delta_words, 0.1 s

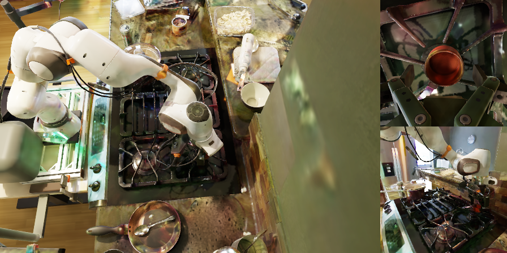R 37 1034 403, 7 100 1, -10 2 -99, 84. Camera 1110, -1 89 45, 100 1 0

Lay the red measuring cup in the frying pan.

R right 7 down 4 near 4 tipright 1 close 41
